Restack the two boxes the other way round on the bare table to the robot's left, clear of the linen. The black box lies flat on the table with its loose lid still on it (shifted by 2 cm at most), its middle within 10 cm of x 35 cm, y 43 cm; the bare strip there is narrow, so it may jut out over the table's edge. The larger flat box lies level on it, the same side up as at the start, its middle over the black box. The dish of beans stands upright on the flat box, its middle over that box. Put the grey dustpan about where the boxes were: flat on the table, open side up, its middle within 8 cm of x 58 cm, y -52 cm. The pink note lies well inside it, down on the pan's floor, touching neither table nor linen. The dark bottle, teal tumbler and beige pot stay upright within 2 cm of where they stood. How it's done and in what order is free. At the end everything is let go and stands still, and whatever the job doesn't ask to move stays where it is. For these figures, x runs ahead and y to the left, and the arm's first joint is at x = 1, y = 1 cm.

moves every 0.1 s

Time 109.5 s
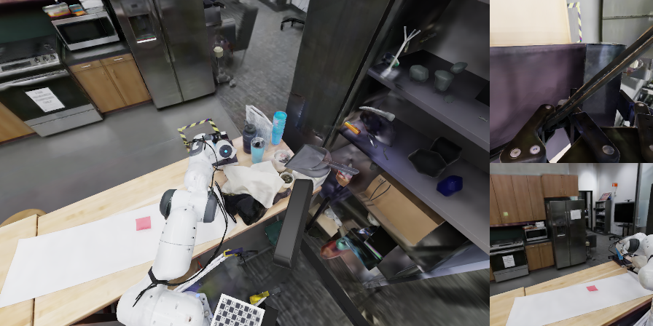C555 R457767478479566572482425563049e449684330

R504503508504502500500
R504503507503502500500
R505503505503502500500
R506502504
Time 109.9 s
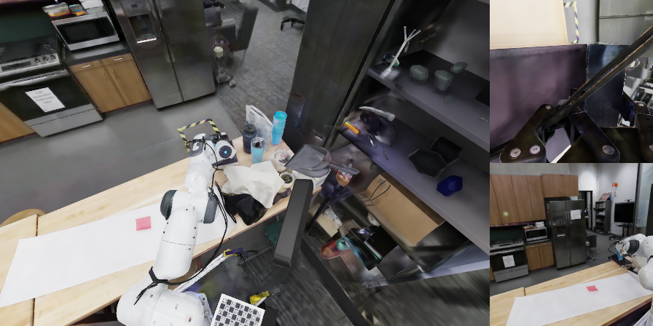C555 R457767480479564574483423562049e449686330

R506502503
R506502502
R506502502
R506501501
R506501501
R506501501
R507501501
R507501501
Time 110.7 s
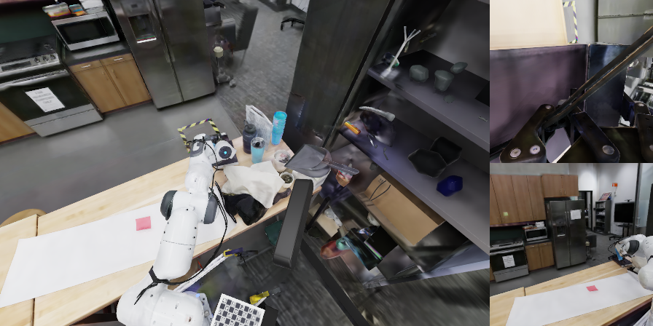C555 R457767480479564574483423561049e449687330

R507501501501501499460
R507501501501501499460
R506502501500501499460
R507506499500501499461
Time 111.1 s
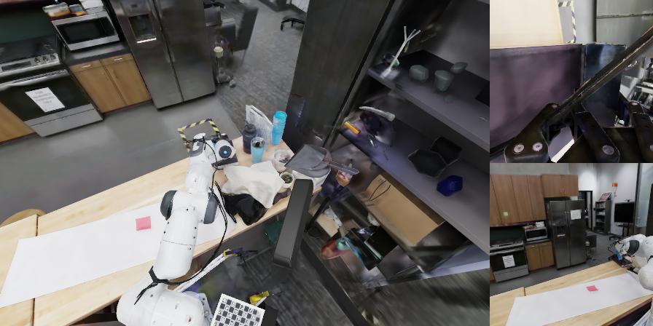C555 R457766480479563575483422561039e449687330

R507506499500501499462
R507506499500501499462
R507506499
R507506499
R507506499
R507506499
R507506499
R507506499
R507506499
R507506499
R507506499
R507506499
R507506499
R507506499
R507506499
R507506499
R507506499
R507506499
R507506499
R507491498498502499490
R507477497497502499490
R507463496496503499490
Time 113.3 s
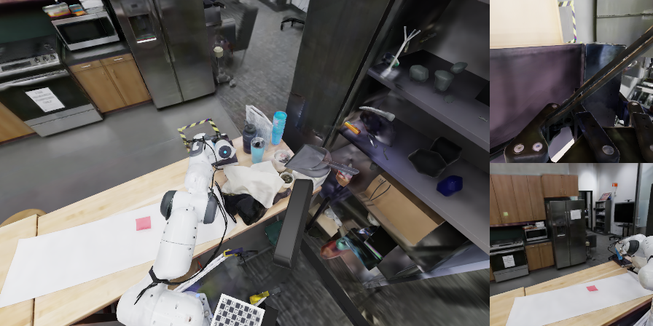C555 R457766480479564574483423561039e449686330

R507449495496503499490
R505436493495503499490
R503424493496503499490
R496417489495503499490
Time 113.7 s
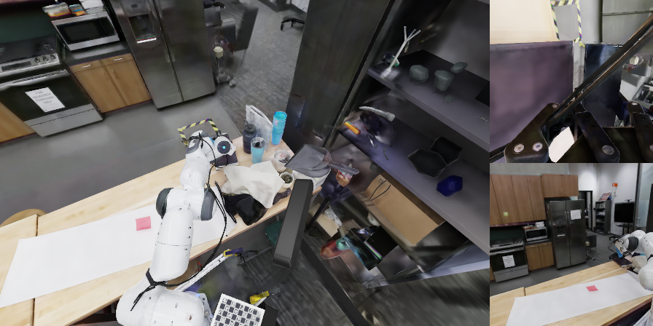C555 R458758479481567572483426565038e447678329

R495429491497502499490
R492430486496502499490
R485432475494500498490
R479429465492500498490
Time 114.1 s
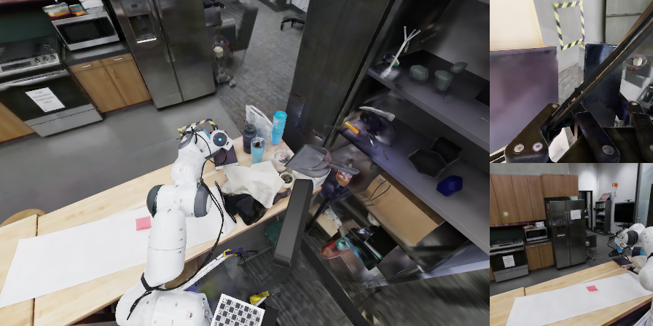C555 R454747475482571568481429568038e444665327

R482437470494500498490
R476433461494500498490
R471432453493499498490
R479442461494500498490
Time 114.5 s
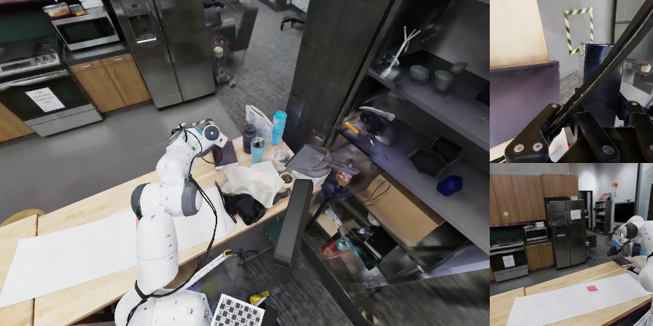C555 R446737466482576562477435572038e439651321

R474437456494499499490
R471433451493499498490
R479442461495500499490
R475437456495499499490
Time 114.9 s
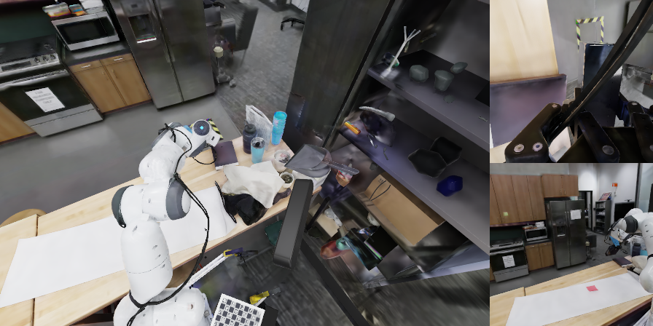C555 R438729456482581556473441576038e434638313

R471435452494498499490
R479443462496499499490
R478445463497499499490
R478449465499498500490
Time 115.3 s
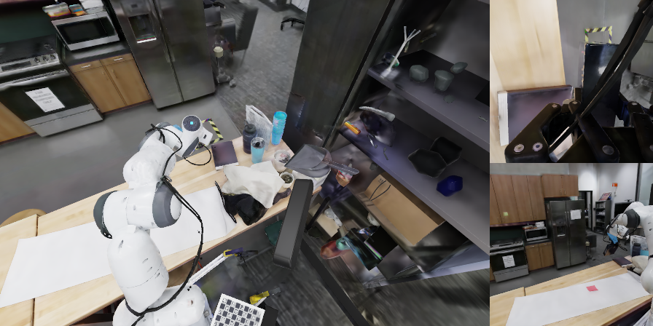C555 R430721445481585549469447579038e431629304

R476451463498497500490
R482455472
R480455471500498500490
R478456470501496500490
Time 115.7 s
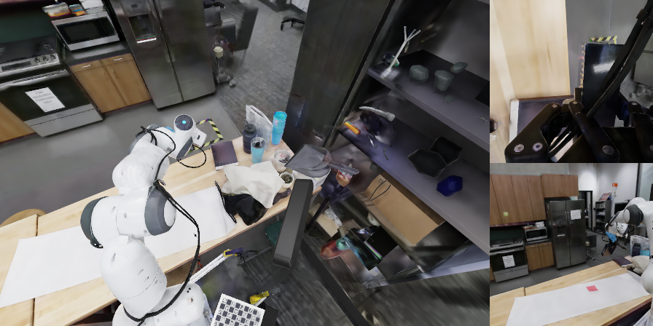C555 R423717436479587545464450579038e430624297

R474457466501495500490
R469458463501493501490
R466459462502491502490
R465461462503490502490
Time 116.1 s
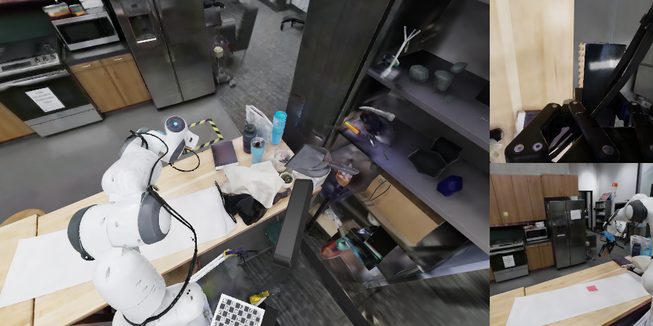C555 R413715427475588541458452577038e430619290

R476463472504492502490
R476466473505491502490
R474468473505490503490
R469470470506489504490
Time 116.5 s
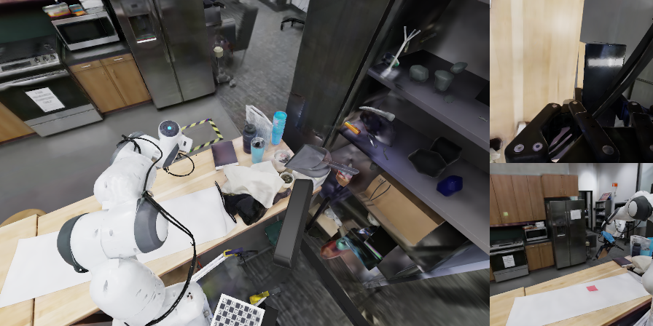C555 R406715418470588538450452572038e431616285

R473469477505491504490
R471469476506491504490
R470469475506490505490
R466469472507488505490
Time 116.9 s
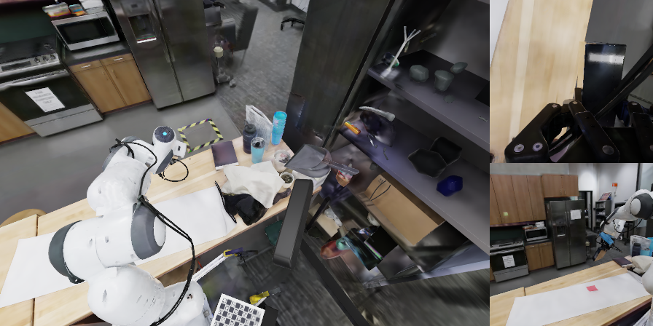C555 R397716409464587534443451566038e431614280

R473469478506491505490
R472469477506490505490
R470469476507490505490
R466470473507488505490
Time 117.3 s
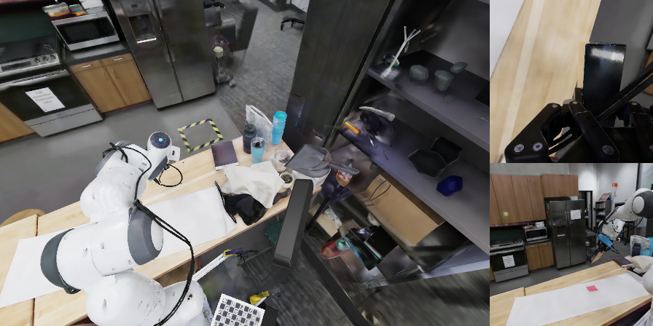C555 R388717401458586531437448558038e430613277

R472469479506491505490
R471469478506490505490
R470469477506490505490
R466470474506488505490
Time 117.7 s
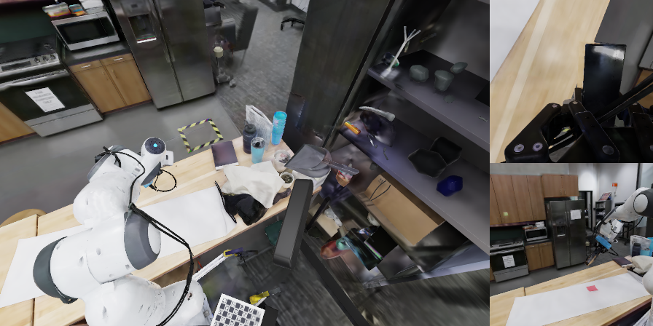C555 R379718393453584527432446550038e430612273

R472470480505491505490
R470470478505490505490
R469470477506489506490
R465471474506488506490
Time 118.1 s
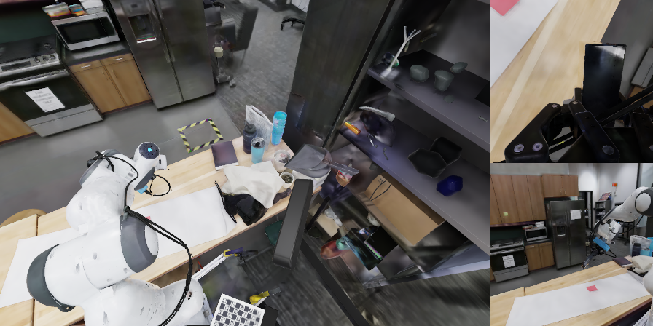C555 R370719385449583522428445541038e430611271

R472470480505491506490
R471470479505491506490
R469470478505490506490
R465471475506488506490
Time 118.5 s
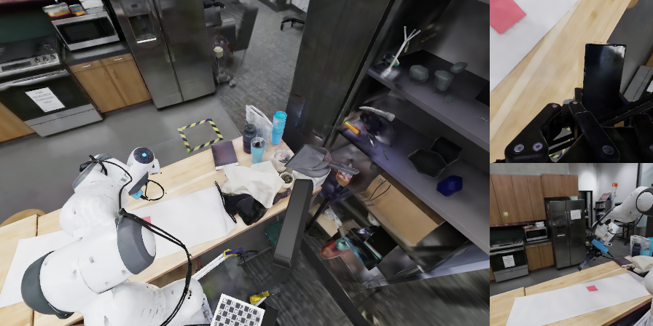C555 R362720376445582516425443532038e429611269

R471470481505491506490
R470471479505491506490
R470472477505491507490
R467473473505489508490
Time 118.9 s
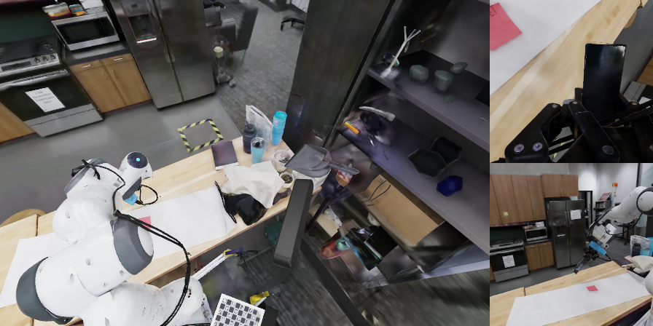C555 R353721368441580511423440523038e428610268

R474472480504492507490
R474473478504492507490
R473474476504492508490
R470475471504491509490
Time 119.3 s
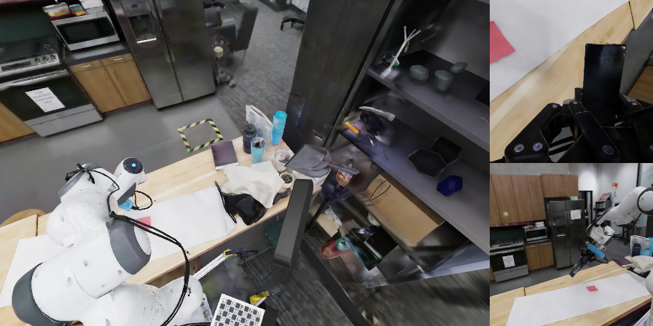C555 R346723359437578505423437515038e428610266

R476474479504493507490
R476475477504493508490
R475475475504493508490
R472477470504492510490
